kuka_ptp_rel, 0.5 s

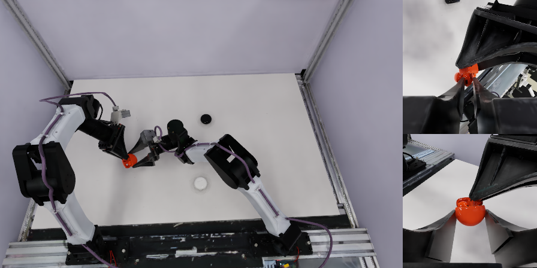R joints 44 143 90 55 -68 -8, 299 202 97, -38 92 3, 91 37 16, 49. L joints 3 112 89 -77 37 27, 306 230 118, -11 -61 -78, -33 -72 61, 14. Camera -83 -31 918, 50 -2 -86, -4 -100 0

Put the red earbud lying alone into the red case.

R: PTP_REL {A1 -0.11, A2 0.13, A3 0.05, A4 -0.13, A5 0.20, A6 -0.01}
R: GRIP(7.0)
L: PTP_REL {A1 -1.09, A2 -0.26, A3 -0.56, A4 1.18, A5 0.16, A6 -1.40}
L: GRIP(0.0)
